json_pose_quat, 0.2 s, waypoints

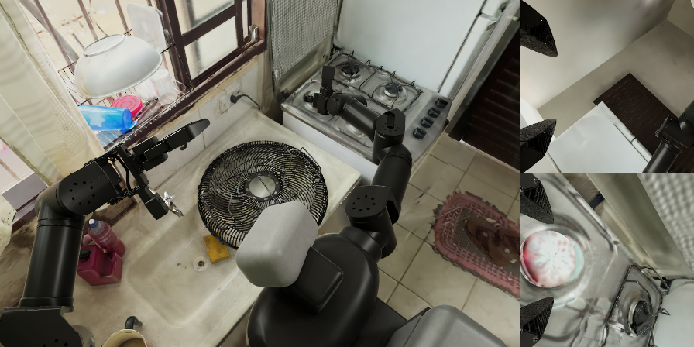R 508 -806 220, 44 -63 -64, -82 -57 0, 92. L 379 -102 727, -37 -90 24, 60 -42 -68, 80. Camera -43 214 1265, 38 -43 -82, -75 -66 0
{"right": {"position": [0.508, -0.806, 0.220], "rotation": [0.196, 0.804, -0.418, 0.375], "gripper": 0.092}, "left": {"position": [0.379, -0.102, 0.727], "rotation": [0.159, 0.343, 0.514, -0.770], "gripper": 0.080}}

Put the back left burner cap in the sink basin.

{"right": {"position": [0.510, -0.805, 0.220], "rotation": [0.195, 0.805, -0.417, 0.375]}}
